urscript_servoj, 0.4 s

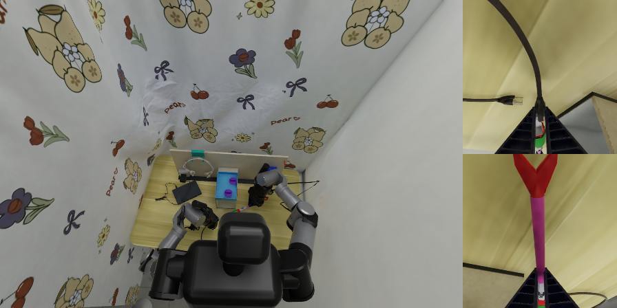R joints -64 -34 54 -57 -85 80 4, 394 -109 54, -18 23 -96, -90 -43 7, 9. L joints -12 27 -22 -117 39 83 -63, 308 83 48, 17 -35 -92, 90 43 0, 13. Camera -82 22 1413, 52 -1 -85, 2 -100 2
servoj([-1.1146, -0.5939, 0.9432, -0.9969, -1.4786, 1.3920, 0.0769]) # right
rq_move(234) # right
servoj([-0.2149, 0.4786, -0.3879, -2.0338, 0.6837, 1.4524, -1.0952]) # left
rq_move(224) # left

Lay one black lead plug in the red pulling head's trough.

servoj([-1.0901, -0.5643, 0.9721, -1.0976, -1.4241, 1.3375, 0.1796]) # right
rq_move(255) # right
servoj([-0.1976, 0.4786, -0.3875, -2.0155, 0.6855, 1.4144, -1.0697]) # left
rq_move(255) # left
